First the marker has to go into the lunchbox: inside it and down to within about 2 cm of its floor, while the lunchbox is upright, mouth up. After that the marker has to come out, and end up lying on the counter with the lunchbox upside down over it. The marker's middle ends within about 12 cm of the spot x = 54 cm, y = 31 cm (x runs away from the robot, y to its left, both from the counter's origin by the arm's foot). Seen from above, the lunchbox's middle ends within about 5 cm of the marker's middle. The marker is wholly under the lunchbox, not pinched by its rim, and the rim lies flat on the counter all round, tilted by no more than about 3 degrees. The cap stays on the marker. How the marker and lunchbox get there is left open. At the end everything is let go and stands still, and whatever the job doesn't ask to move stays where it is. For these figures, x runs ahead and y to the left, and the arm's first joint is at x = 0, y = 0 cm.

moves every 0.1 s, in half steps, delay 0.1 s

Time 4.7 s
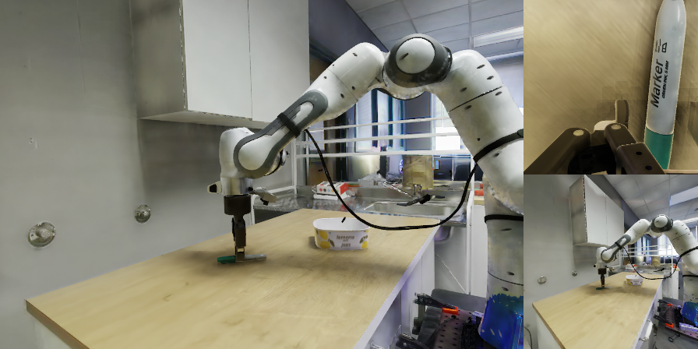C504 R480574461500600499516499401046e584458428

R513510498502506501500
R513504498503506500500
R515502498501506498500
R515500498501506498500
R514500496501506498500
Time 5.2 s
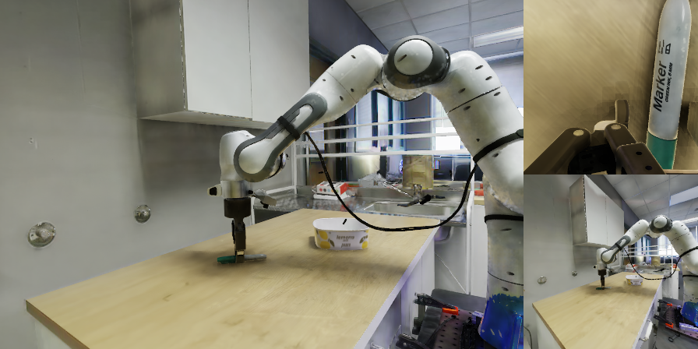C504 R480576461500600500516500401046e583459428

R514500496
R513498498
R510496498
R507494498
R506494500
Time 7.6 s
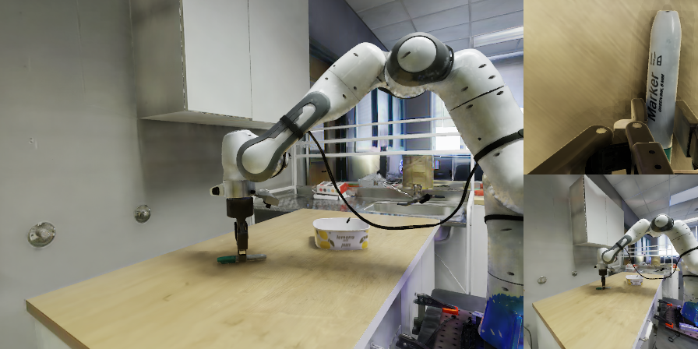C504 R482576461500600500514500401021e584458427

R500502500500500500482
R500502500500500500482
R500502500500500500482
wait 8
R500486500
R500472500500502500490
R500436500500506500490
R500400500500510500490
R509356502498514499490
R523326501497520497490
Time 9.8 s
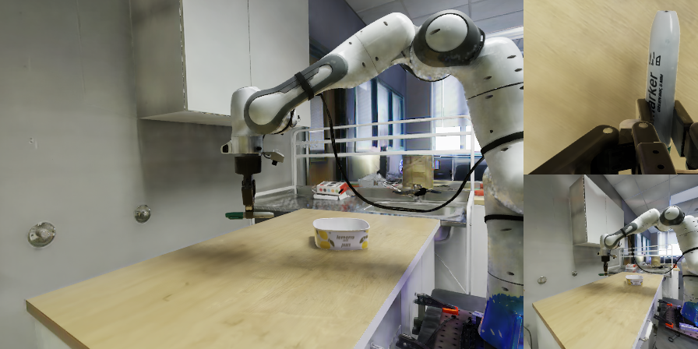C504 R493544469500600503490503401018e600448421

R681474531493550499490
R679476527493550502490
R673474524495550503490
R670472524496550505490
R666472526498550506490
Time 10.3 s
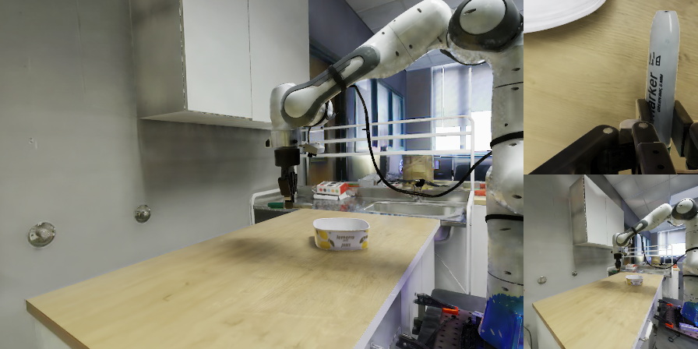C504 R521542479503600501463502407018e617442416

R660472526498548506490
R655474527498546506490
R639474524499542504490
R626476520500538503490
R604478514502532501490
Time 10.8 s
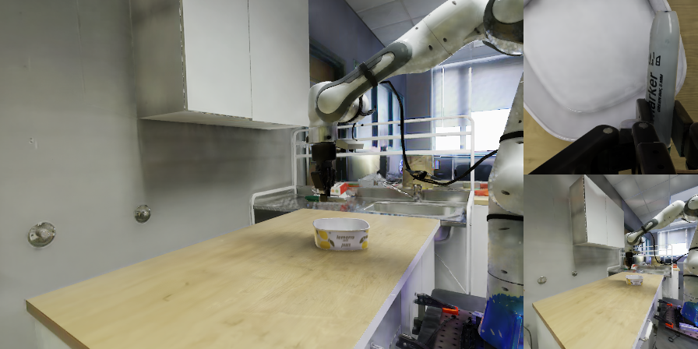C504 R549540488501600499438500421018e632440409

R590478510502528501490
R568480504501520498490
R554480499501516498490
R535482496501510498490
R524484491501506498490
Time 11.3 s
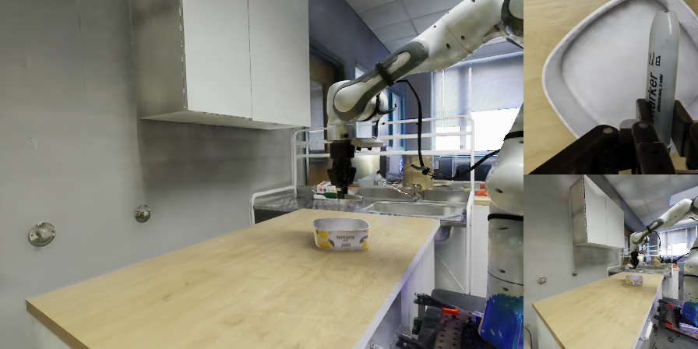C504 R562539492499600500427499431018e638441405

R516484490
R515484492
R514484493
R514482493
R511484494
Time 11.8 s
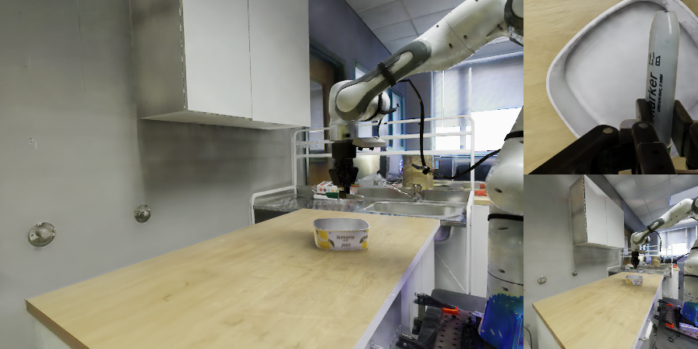C504 R563539492499600500426499432018e639441404

R509488492
R505494494
R503498497
hold
hold
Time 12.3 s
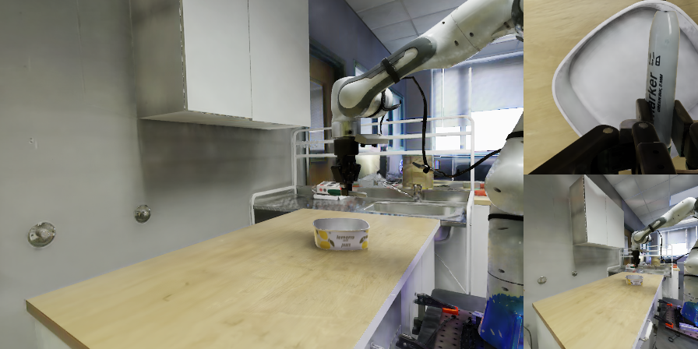C504 R564537491500600500426500433018e641441402

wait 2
R495516506
R492530509
R483560517
R473586527
R469616532
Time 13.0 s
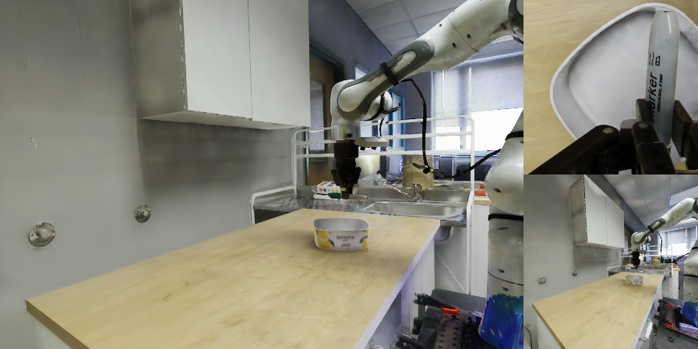C504 R564541491501600500426500433018e639441404

R469634532
R475634526
R482626521
R485604517
R488584514
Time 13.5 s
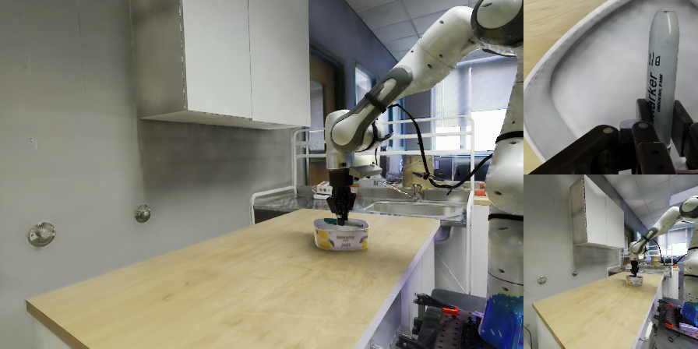C504 R561563493502600500427502432018e629441413

R489560512
R489544512500502506490
R489526509499502507490
R489514509499502507490
R491506508499502507490
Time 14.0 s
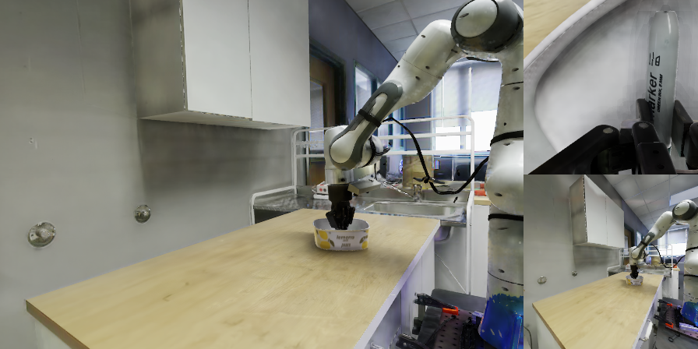C504 R561573494503600500427502432018e623441418

R489504509499502507490
R489486509501502508490
R489470509501502508490
R493434508
R493398505
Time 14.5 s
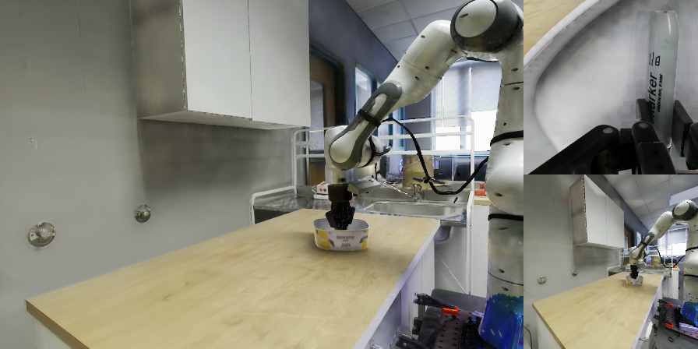C504 R560572495502600500426502433018e624441418

R490360496
R486334488
R455352458
R423384427
R390438398
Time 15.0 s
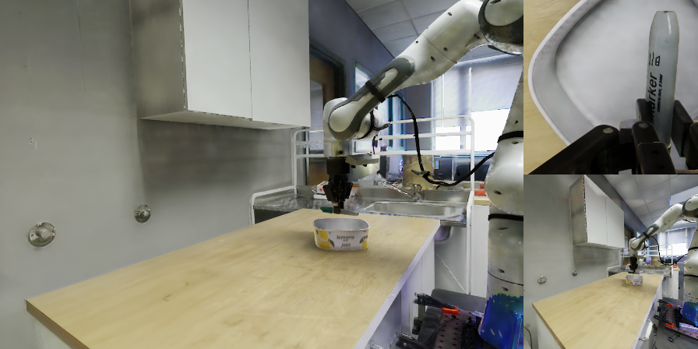C504 R557549494500600501426501433018e632440410

R373480384
R368506381
R368516387494502498490
R364518394494504498490
R359518397496504499490
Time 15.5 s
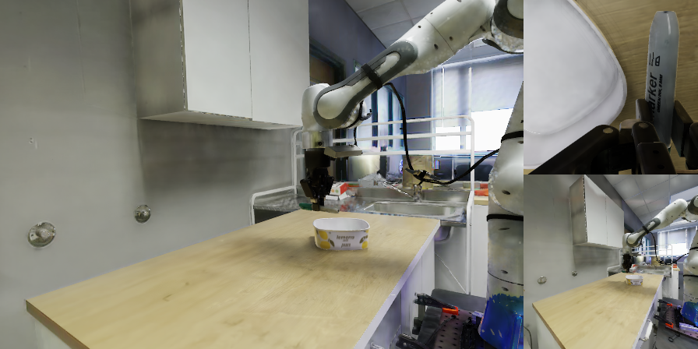C504 R534545470500600502427502432018e629440407

R356518397494504500490
R354520396496504502490
R352520396496504502490
R350520395496504502490
R350522395
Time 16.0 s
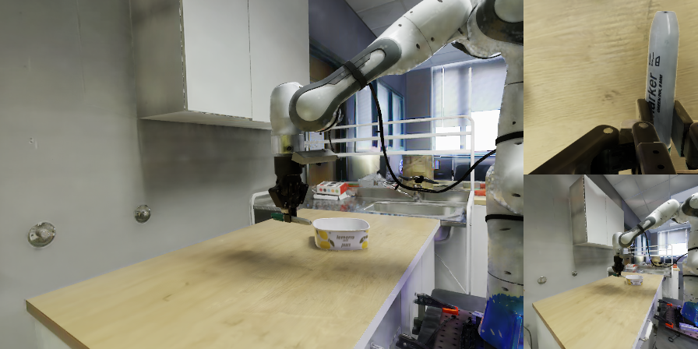C504 R514548452501600502426502433018e619441410

R349522396
R352536402
R355548405
R374574422
R391594436
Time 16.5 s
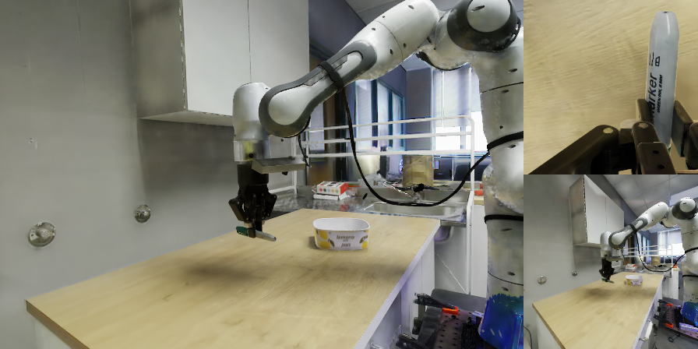C504 R489554430500600500426500433018e601446415

R417604461
R436602476
R454586489
R466568494
R471548496
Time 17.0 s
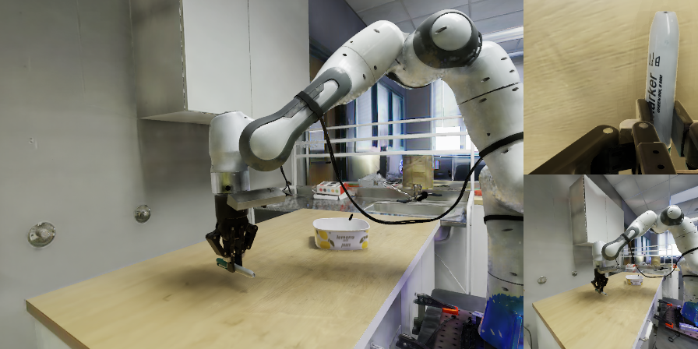C504 R480570424501600499425500433018e588453418

R476534497
R480520498
R483512498
R484508500
R484506500
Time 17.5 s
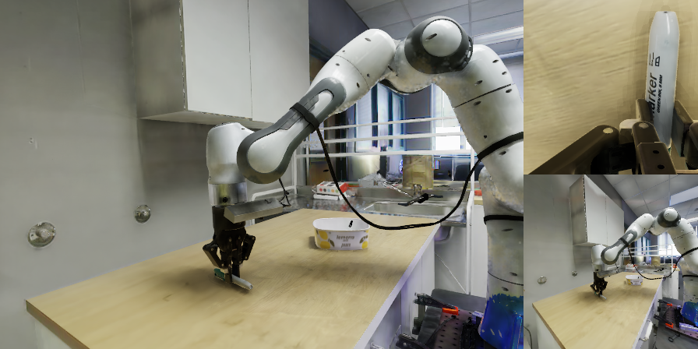C504 R479575423501600499425500434018e585455419

R486506501
R486506501
R490506502
R495504503
hold
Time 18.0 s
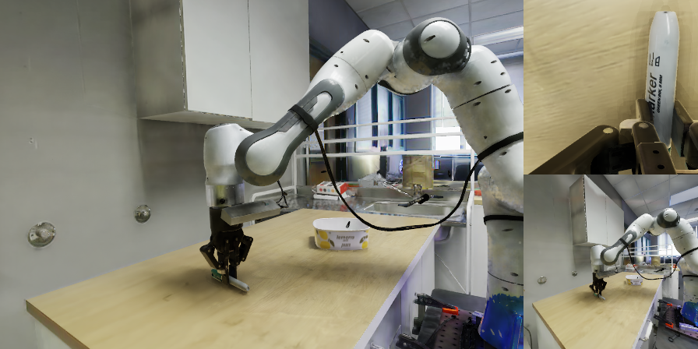C504 R477575423500600500425500434018e584456419

hold
hold
hold
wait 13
R503484497500500500524
R503468497500500500524
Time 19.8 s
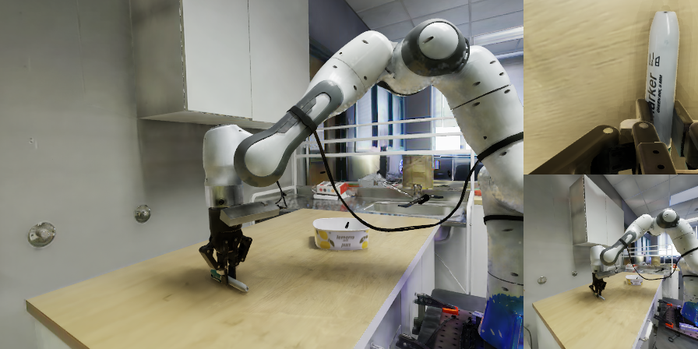C504 R476575424500600500425500434018e584456418

R504434498500500500524
R507406498498500499516
R520374507500504497507
R532354515501508498500
R562368538504518498500
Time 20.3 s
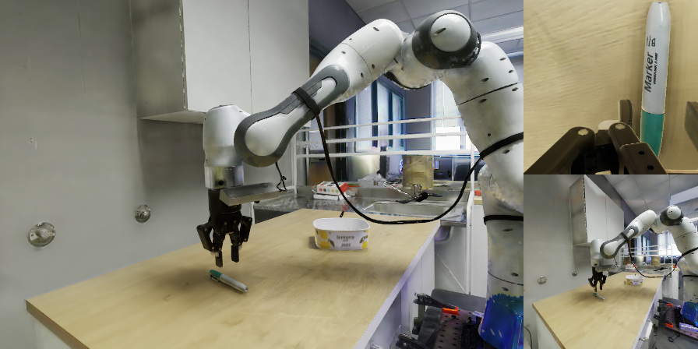C504 R476562425499600503425501434042e589452417

R589390562508526499500
R617432584511532499500
R635466598514536499500
R647488602520538499500
R648494604521538500500
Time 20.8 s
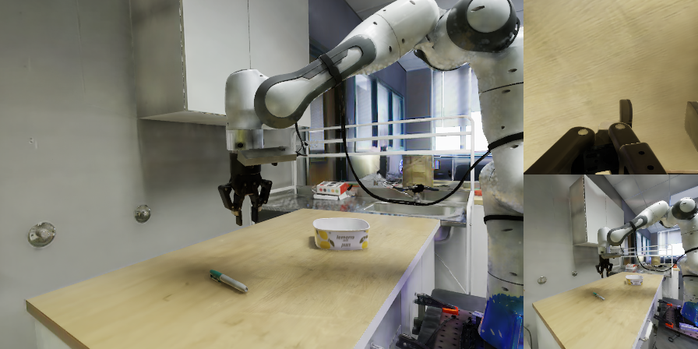C504 R493544441500599512414506450042e607444413

R644494603523538501500
R640492601523538504500
R637490602523538507500
R635488600523536507500
R631488596523534507500
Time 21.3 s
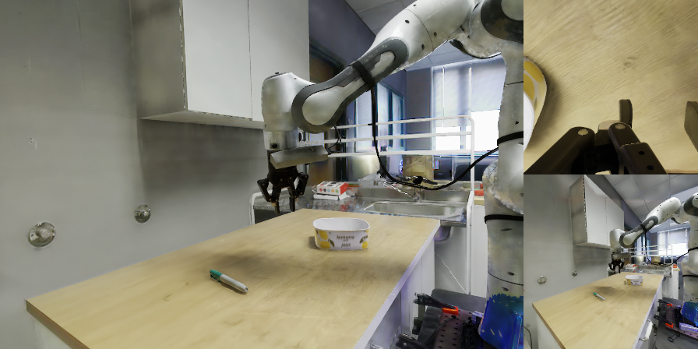C504 R515542459504597525405512471042e621441409

R627488595523534507500
R612490585522530506500
R601492576519528506500
R582494561514522505500
R567496551512520505500
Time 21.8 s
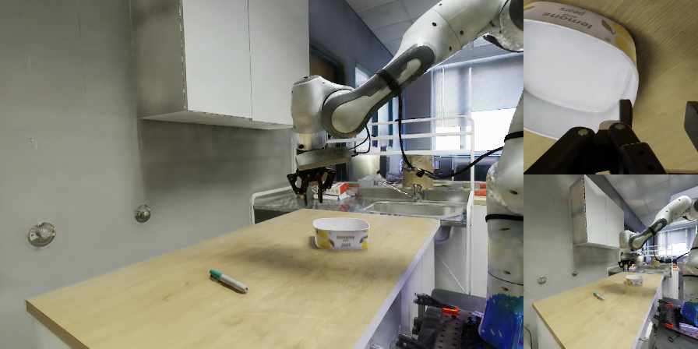C504 R537539477509593536401512492042e633440404

R549496538510514504500
R536498529507510504500
R521500518506506502500
R511500512
R505500507
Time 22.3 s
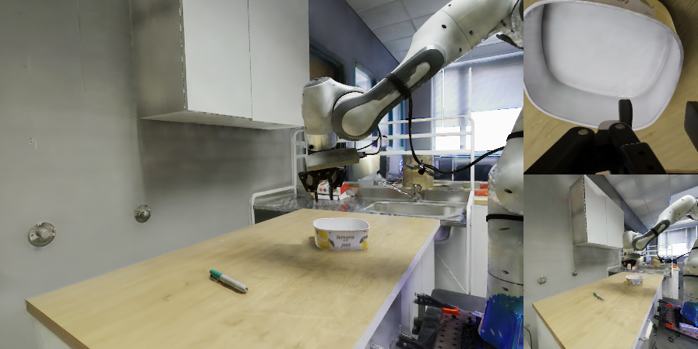C504 R545539483511591540401512501042e637441401

R502502507
R502502507
R502502507
R502500504
hold
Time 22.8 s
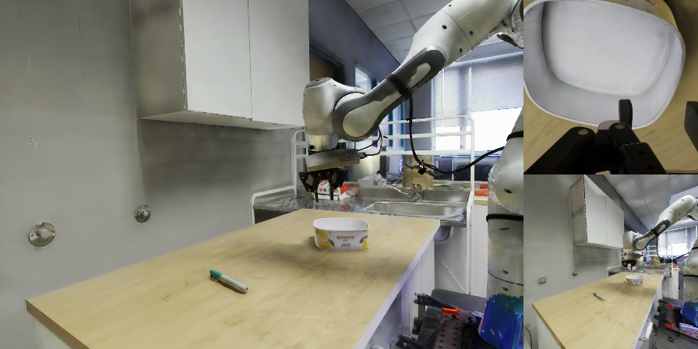C504 R545539483511591540401511501042e637441401

hold
hold
hold
hold
hold
R495512503508498499500
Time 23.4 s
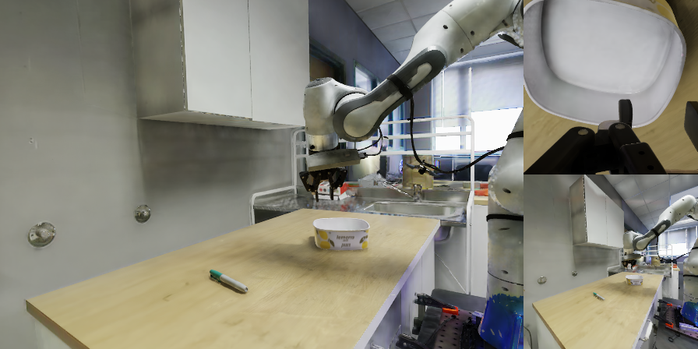C504 R545539484510591541401511501042e637441400

R492522506516498500500
R482548511534496501500
R475570513548494500500
R470592519554494499500
R466606523551494500500
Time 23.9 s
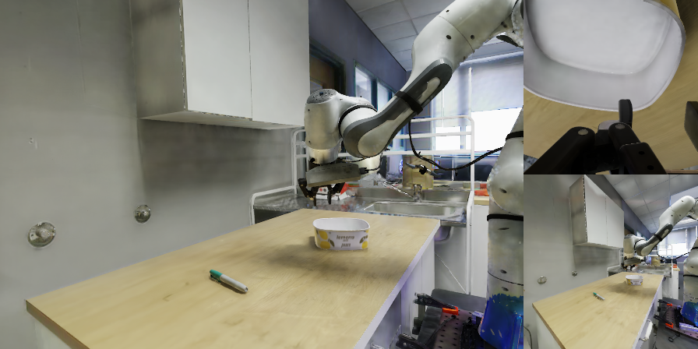C504 R543543486509580559401510501042e634441400

R469602532537496500500
R471594539526498501500
R476574540513500501500
R480556538506502500500
R480536535
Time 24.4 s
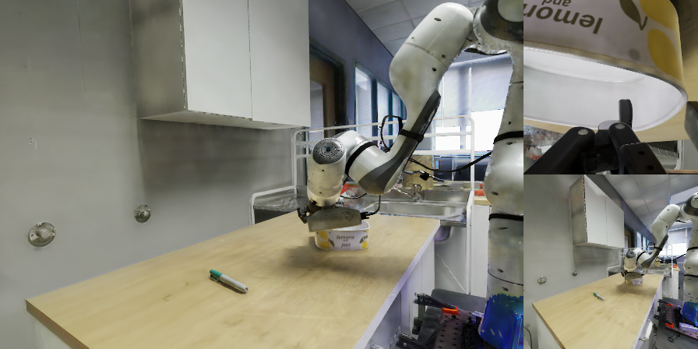C504 R542560490507565576401511500042e621441407

R479526533
R480516525
R483510520
R484504515
R485502514
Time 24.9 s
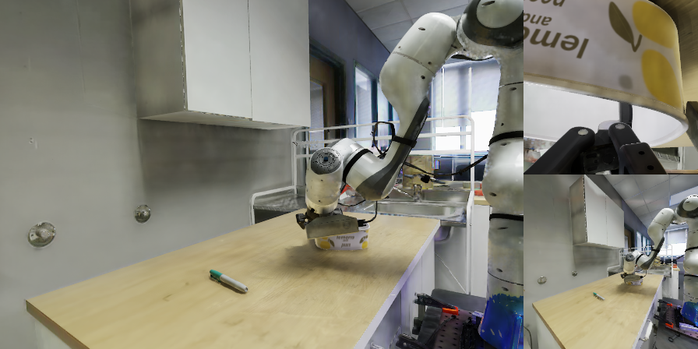C504 R540564493507565576401511500042e617442413

R488500514
R494502510
R499502507
hold
hold
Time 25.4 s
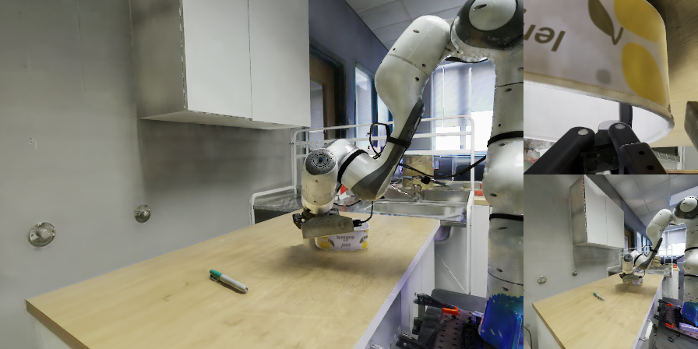C504 R539565494508564576401511501042e615442414

R503498500
R503496497
R503496497
R501496496
R501496496
R501496496
R501496496
R503496497
R503496497
R504496498
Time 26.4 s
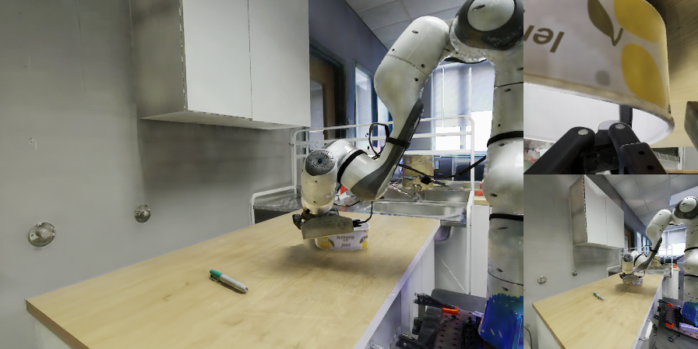C504 R539565495508564576401511501042e615442415

R504498498
R504500498
R504502498
R504502498
R504502498
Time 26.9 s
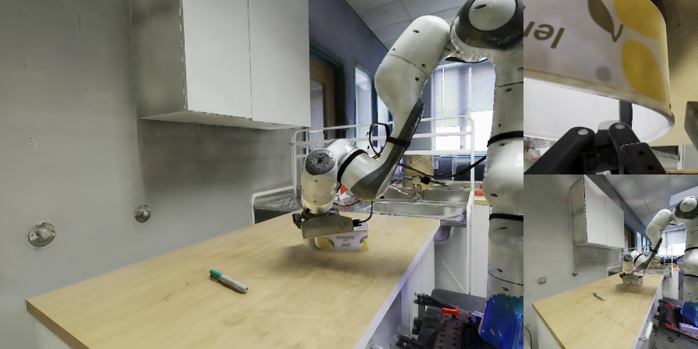C504 R539564495508564576401511501042e615442414

hold
hold
hold
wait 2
R498500499499500502460
R498500499499500502460
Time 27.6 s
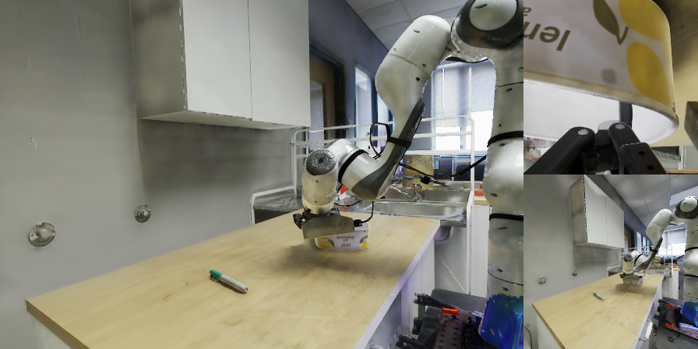C504 R539564494508564576401511501040e615442414

R498500499499500502461
R498500499500500500471
R498502499500500500480
R498502499500500500489
hold
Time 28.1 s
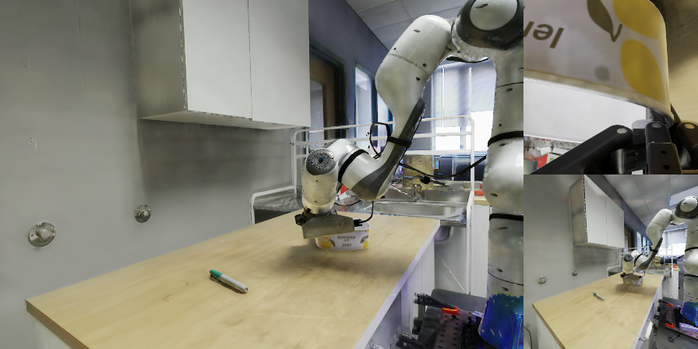C504 R539564494508564576401511501004e616442414

hold
R500486500499500502500
R500472500496500502496
R495436496487500502496
R491404492480500504496
R470370479465498507496
R451350468451498510496
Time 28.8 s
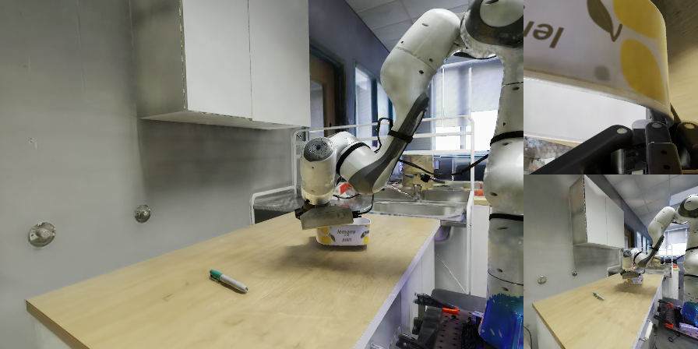C504 R539559493509570571401510503004e619441411

R429364451437496514496
R415388442429496515496
R409422434423496512496
R399448430420496512496
R383466424419496511496
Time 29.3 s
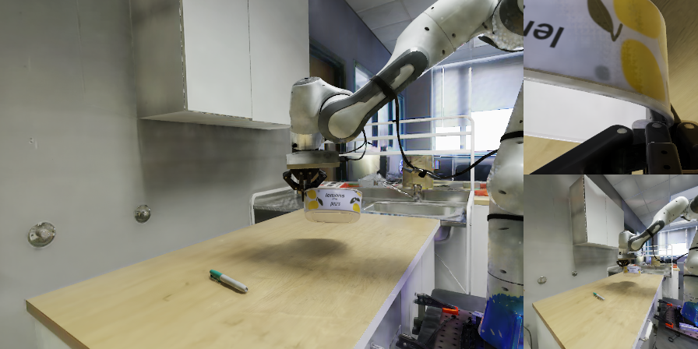C504 R528537481500593536400499503004e628440405

R372478422417496512496
R358492416419498511496
R350500413420498512496
R347506411420498512496
R345508409422498514496
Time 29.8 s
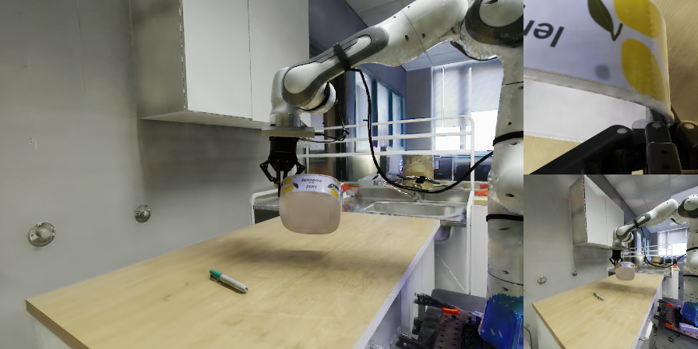C504 R508533463490599487401491507004e617442414

R344512411420498515496
R345514412422498516496
R350520413419498519496
R354524415416500520496
R362530421416500520496
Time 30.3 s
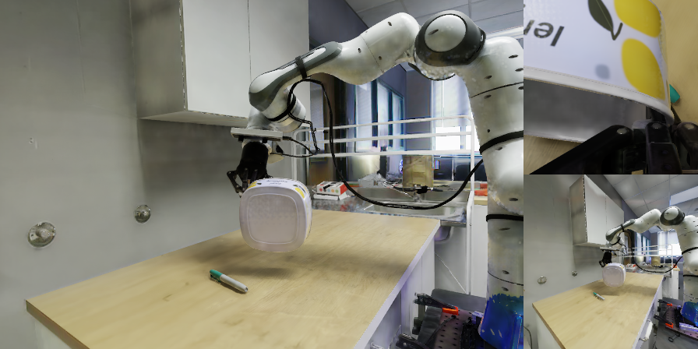C504 R483536442480579442402485514004e599450426

R368532429415502521496
R380538443419502522496
R391540452422502522496
R407544466435502520496
R421546478444502518496
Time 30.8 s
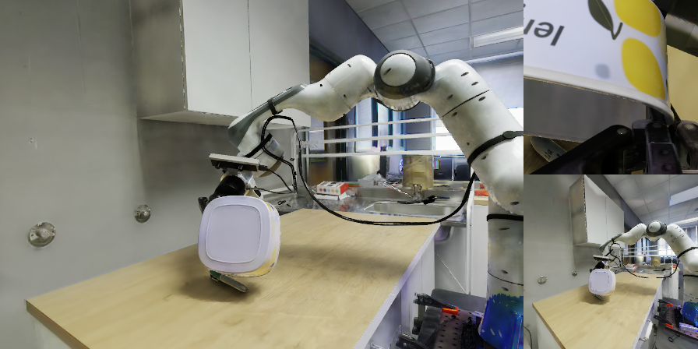C504 R464545425472542414404483523004e582465439

R439538494458502514496
R454528504468502512496
R467514513475502510496
R474508517482502508496
R480504520488504508496
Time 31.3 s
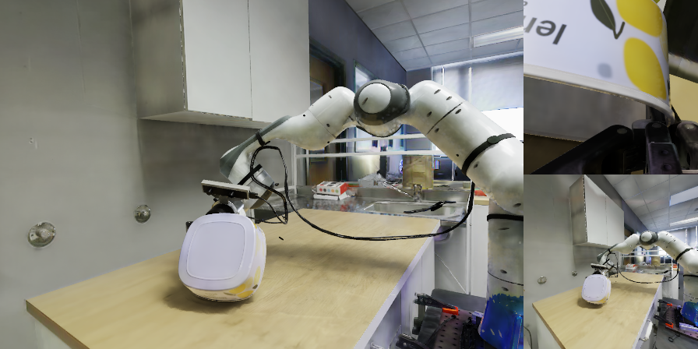C504 R457554421471523407405484526004e574478445

R483502520489504506496
R484502518492504506496
R487502518492504506496
R487502518492504506496
R487502518492504506496
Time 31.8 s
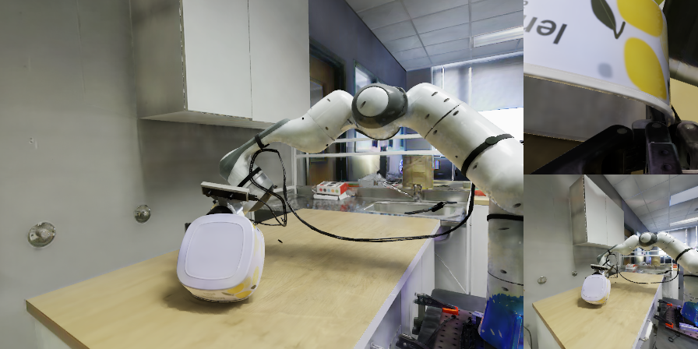C504 R456555421470521407405483526004e573480447

R487502518493502505496
R491500513495502503496
R495500509
hold
hold
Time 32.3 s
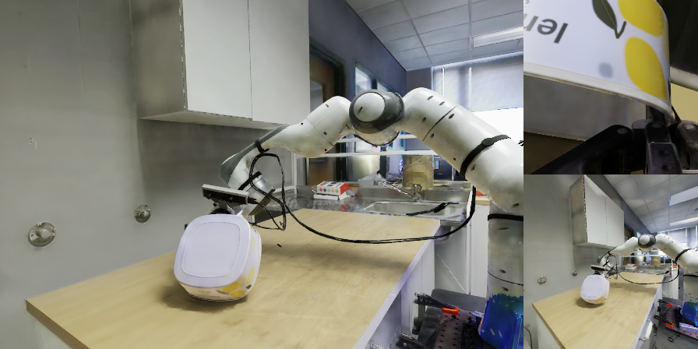C504 R454555423468517407406482529004e572483449

R501496496
R501496496
R503498497
R503498497
R503498497
R503498497
R503498497
R503498497
R503498497
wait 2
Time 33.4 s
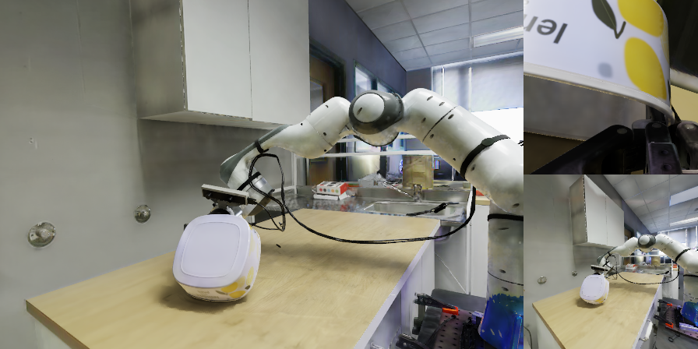C504 R454555423469517407406482528004e572483449

hold
hold
hold
R504502501
R504504501
R508508507504502493524
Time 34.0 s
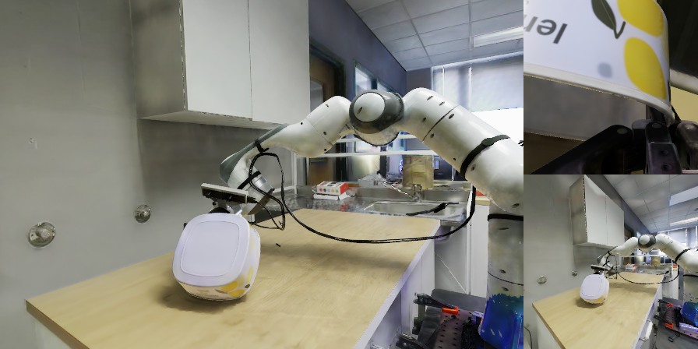C504 R454554423469517407406482528004e572483449

R509512514503502487524
R511518521506504481522
R514524526507504477513
R517532529511504475500
R518536531512504474500
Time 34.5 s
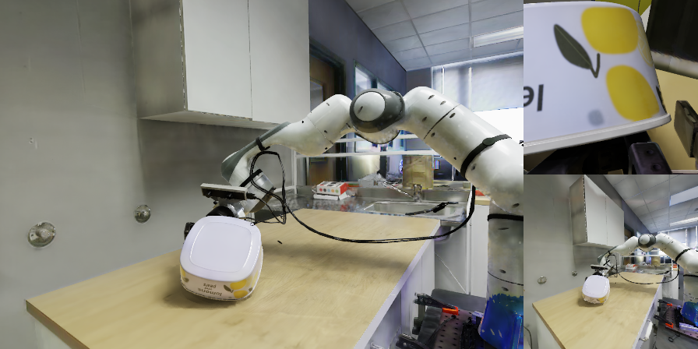C504 R455555426468521407405491530028e573482449

R518542534517502478500
R518544537519502482500
R515548537522500487500
R514550539522498490500
R511552539524496491500
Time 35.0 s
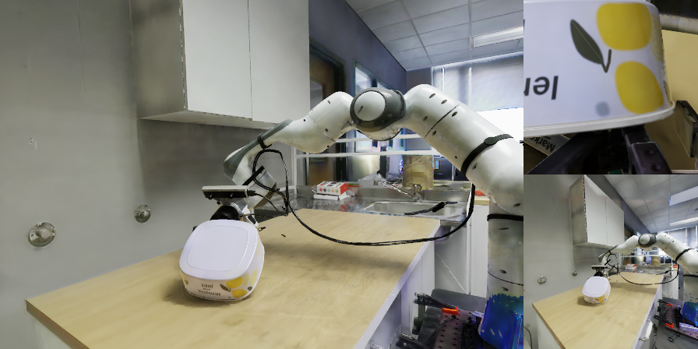C504 R459561434470532410405500531028e573481448

R508552539524496494500
R505552539524494494500
R504552538524494494500
R504552541522494496500
R503550542520494496500
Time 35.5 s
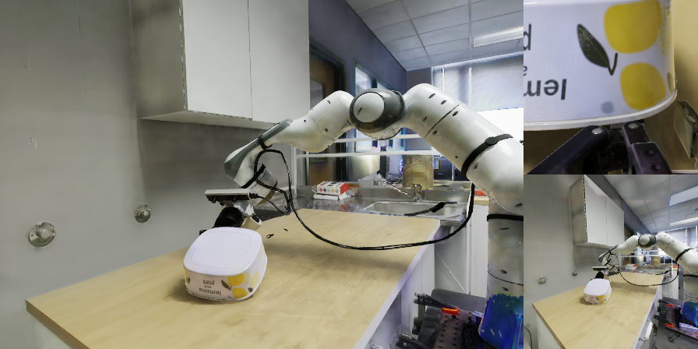C504 R463568441475546415404501529028e573481448

R502542547515496498500
R502532552511496499500
R499520555508498499500
R499510555508496499500
R501482554513496498500
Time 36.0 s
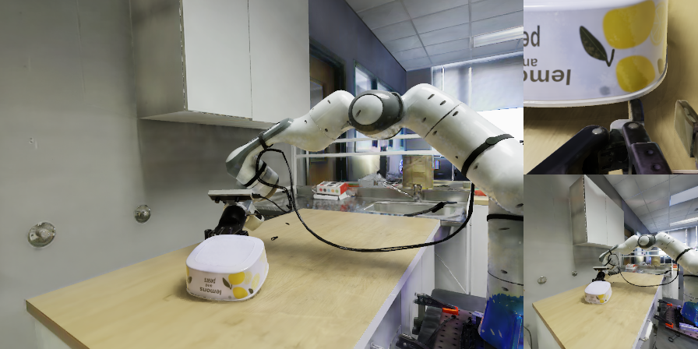C504 R465570451475553419404500529028e574480448

R503458554517494496500
R506432553522494493500
R509410553526494491500
R510408549526496491500
R511416542526496491500
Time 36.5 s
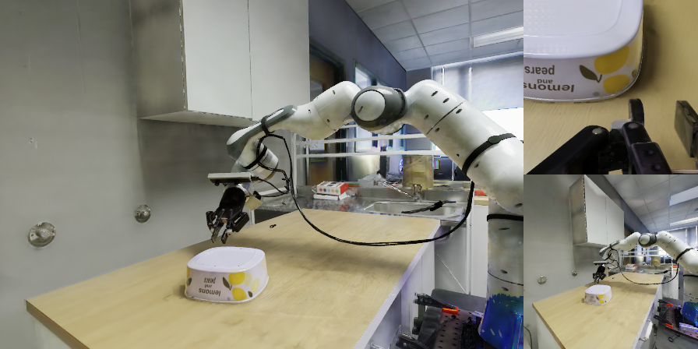C504 R466559460477563426404500529028e576477448

R509438532522494493500
R507456525518494492500
R504478520514494493500
R502494515511494494500
R502508510507494495500
